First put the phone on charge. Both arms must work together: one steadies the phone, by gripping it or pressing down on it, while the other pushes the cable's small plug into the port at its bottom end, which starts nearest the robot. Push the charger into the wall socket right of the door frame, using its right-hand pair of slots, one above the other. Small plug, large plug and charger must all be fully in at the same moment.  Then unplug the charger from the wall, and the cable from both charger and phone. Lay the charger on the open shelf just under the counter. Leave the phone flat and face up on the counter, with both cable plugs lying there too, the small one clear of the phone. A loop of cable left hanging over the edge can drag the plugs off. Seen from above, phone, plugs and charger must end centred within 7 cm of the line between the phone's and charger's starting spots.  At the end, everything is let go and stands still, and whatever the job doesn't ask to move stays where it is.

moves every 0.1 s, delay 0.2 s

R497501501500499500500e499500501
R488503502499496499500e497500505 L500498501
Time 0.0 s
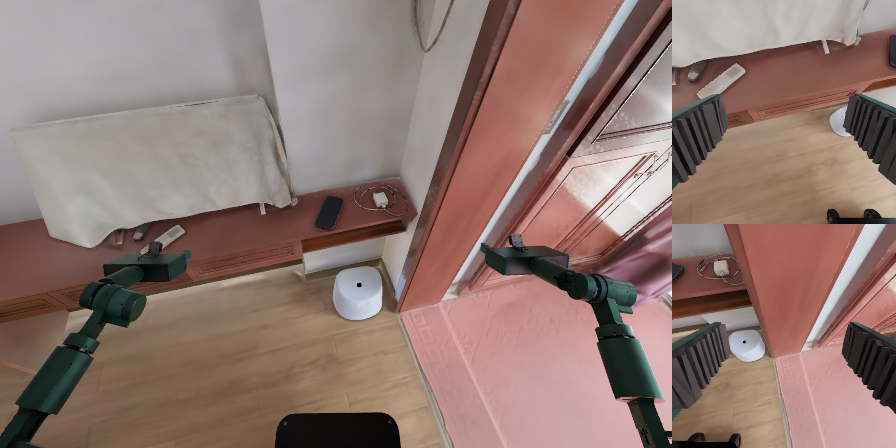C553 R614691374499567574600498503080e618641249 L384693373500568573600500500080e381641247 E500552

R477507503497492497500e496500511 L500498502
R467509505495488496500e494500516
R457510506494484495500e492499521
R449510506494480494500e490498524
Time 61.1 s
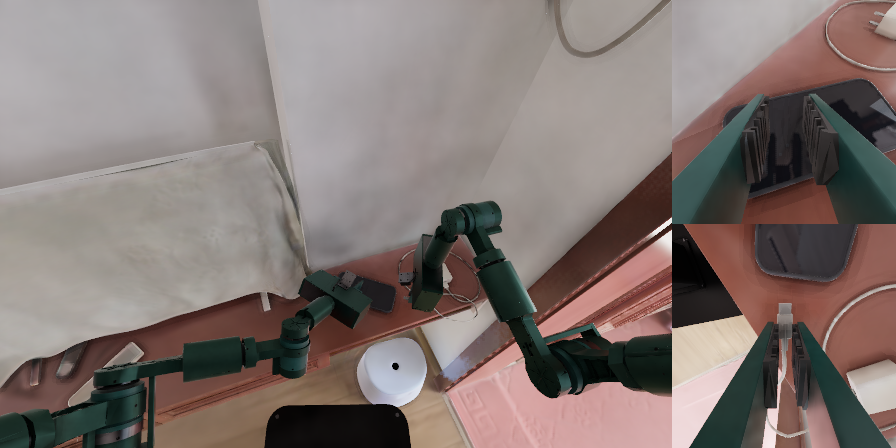C553 R551699336496600498524503597010e584635278 L513698350542565563583501444022e418633275 E500552

R505511498501505498491e503502497
R502504499e501501500
hold
hold
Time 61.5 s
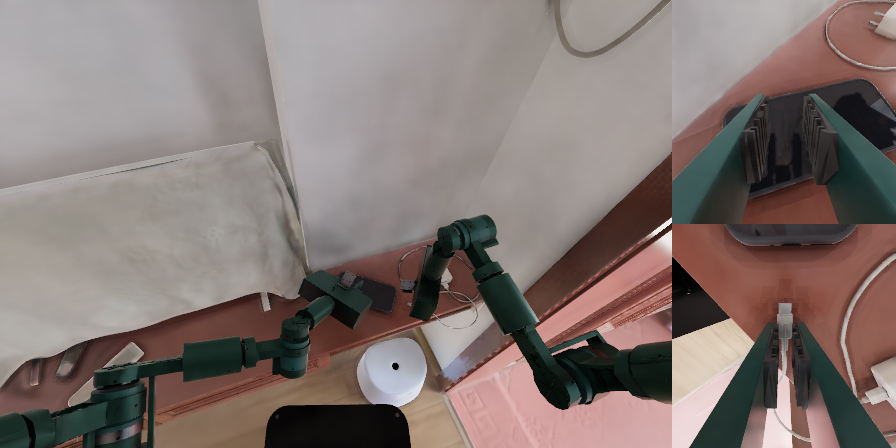C553 R553705335500600500532500595010e587636275 L513698350542565563583501444022e418633275 E500552

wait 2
R499501500 L501502501
R499502500 L502503501
R498503501 L504504501
R498504501 L505504502
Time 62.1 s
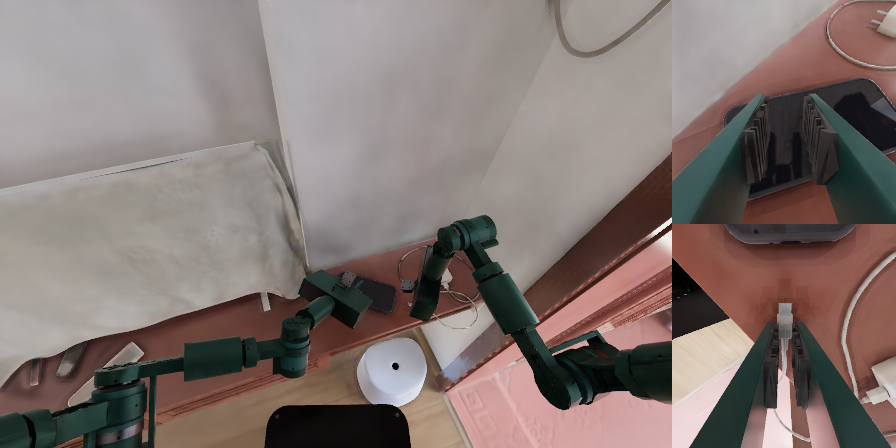C553 R553705335500600500532500595010e587636275 L513699351542565564583501444022e419633276 E500552

R498504501 L504504502e503496508
R498503501 L504504502e503495509
R498502501 L503503502
R498502501 L503503502
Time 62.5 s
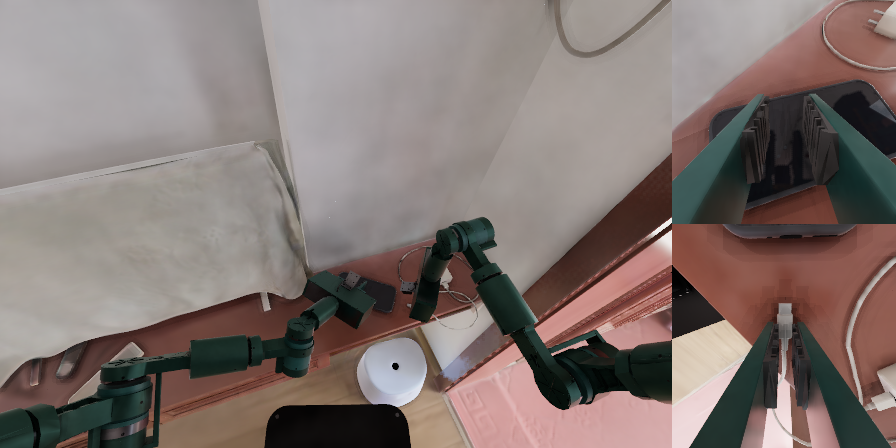C553 R553707336500600499533500595010e587636275 L516700352542565564583501444022e422631277 E500552

R498502501 L503503501
R498501500 L502503501
L502502501
R499501501 L502502500e501497507
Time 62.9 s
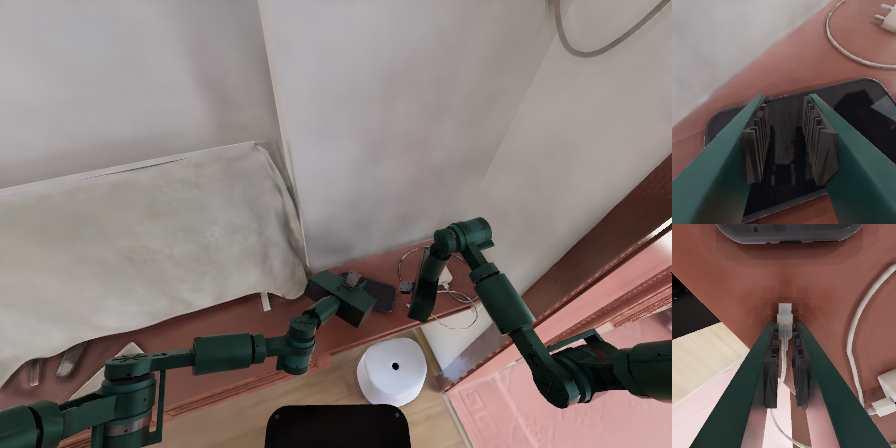C553 R553707336500600499533500595010e586636276 L516702352542565564583501444022e423630278 E500552

R498501501e503499505 L502503500e501496508
R498501501e503499505 L502503502
R498501501 L503503501
L503502500
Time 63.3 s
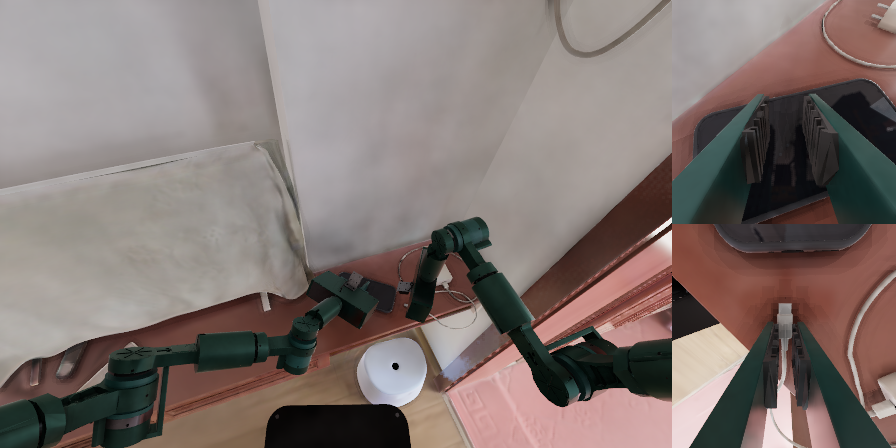C553 R552707336500600500532500595010e586636276 L517703353542564564583501444022e424629279 E500552

R498500500 L502502499
L502503499
R499501501 L503503499
L502502499e501497506
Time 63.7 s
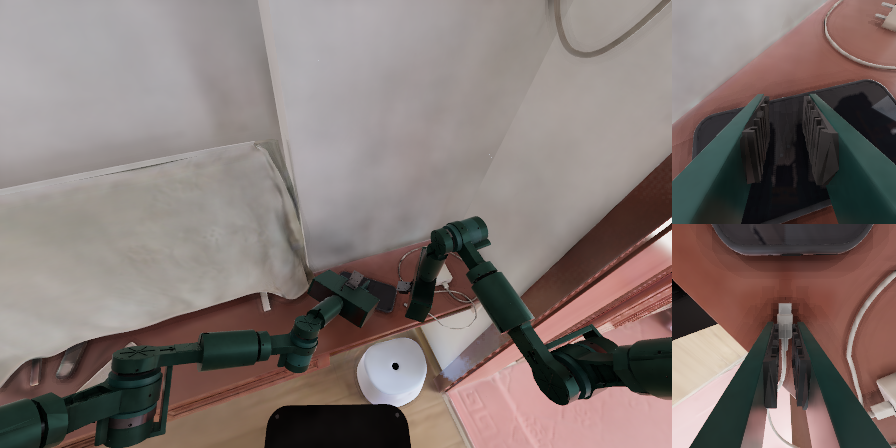C553 R552707336500600500532500595010e586636277 L518703353542564564583502444022e426628280 E500552

L501502499e500497508
L500502500
hold
L500502499
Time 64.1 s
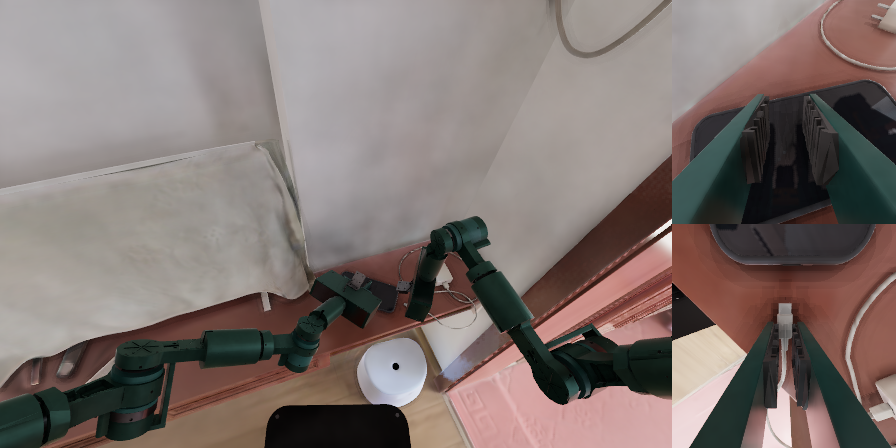C553 R552708336500600500532500595010e586636277 L520703353543564564582502443023e427627281 E500552

L500502499
hold
L499502499
hold
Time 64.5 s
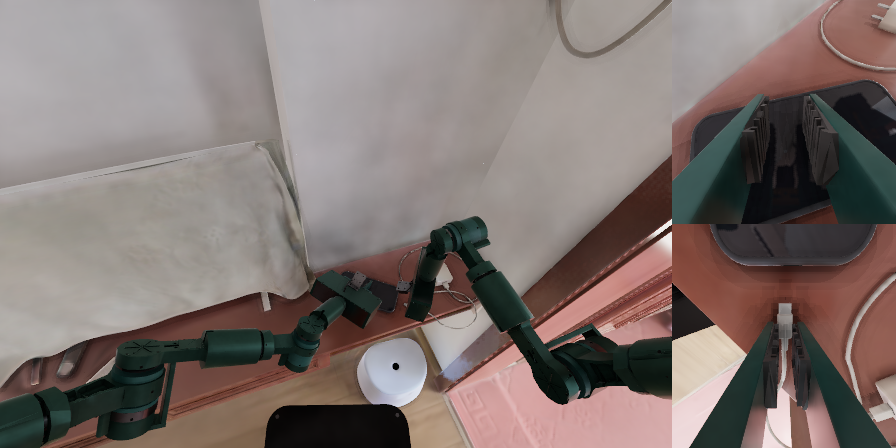C553 R551708336500600500532500595010e586635277 L520703353543564564582502443023e427627281 E500552

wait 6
R499500500
hold
R498500502501500499491
R497501503
R496501503
R496500502501500500491
R496500502
R497501501
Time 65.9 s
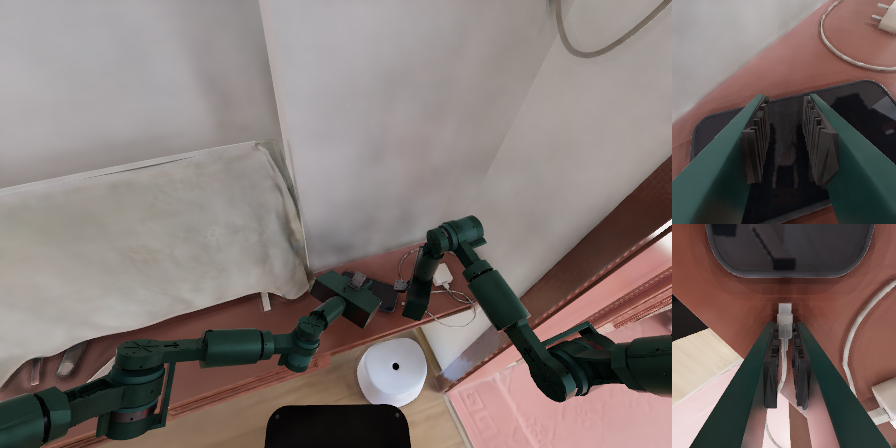C553 R550708337501600501532499595010e585635278 L520703353543564564582502443023e427627281 E500552

R497500501
R497500501
R497500501
R497500501e504499505
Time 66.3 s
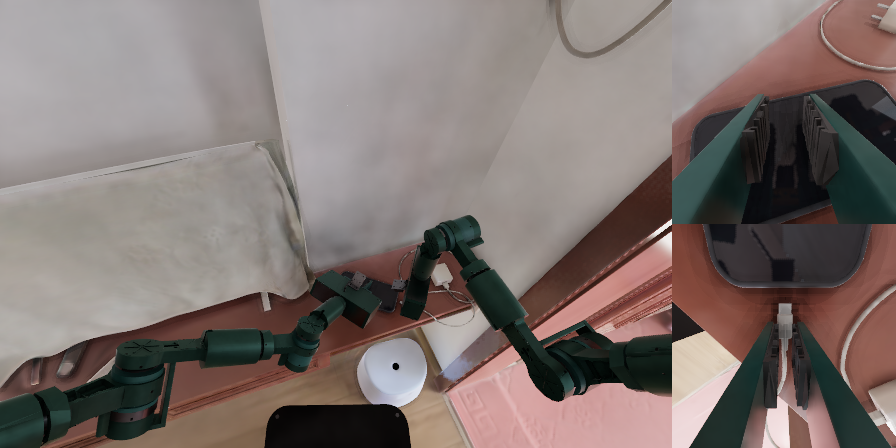C553 R549708338501600501533498595010e584635278 L520703353543564564582502443023e427627281 E500552

R497500501e504499505
R498500501
R497500501501500499491
R497500501
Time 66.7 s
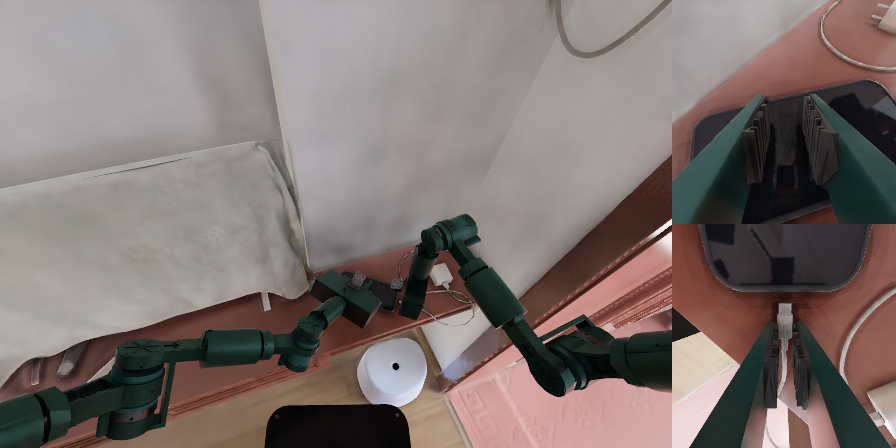C553 R549708338502600501533498595010e585634279 L520703353543564564582502443023e427627281 E500552

R498500500501500500491
R497500501502500500491
R497501501
R497500501
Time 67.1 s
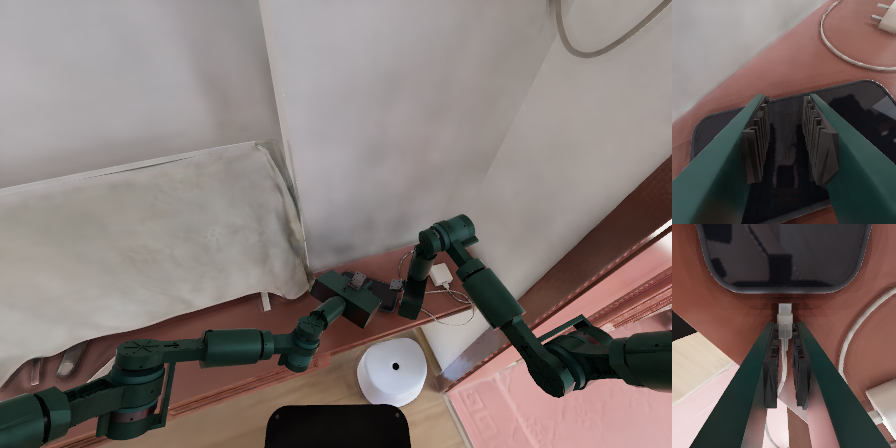C553 R548708338504600503533496594010e584634279 L520703353543564564582502443023e427627281 E500552

R497500501
R497500501498500501491e504498508
R496500501497500502491e503496511 L500502499
R496499502497499502491
